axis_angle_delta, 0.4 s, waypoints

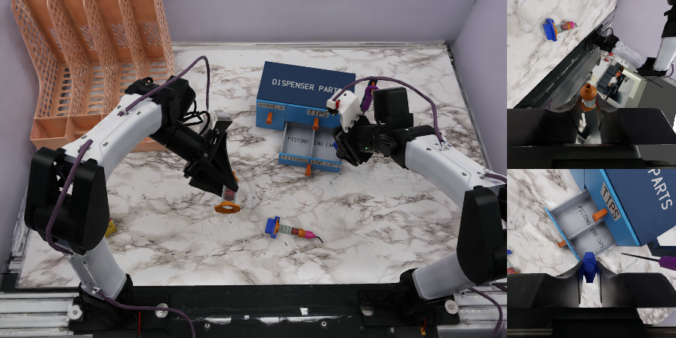R 347 -193 90, 52 47 -72, 75 -66 11, 27. L 197 70 196, -34 -80 -49, 10 -54 83, 28. Camera -178 32 917, 50 -1 -87, -2 -100 1

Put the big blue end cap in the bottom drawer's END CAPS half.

right position: 2.8 1.7 -0.4; rotation: -0.26 -0.84 -0.48 4.8; gripper: 0.0
left gripper: 0.0
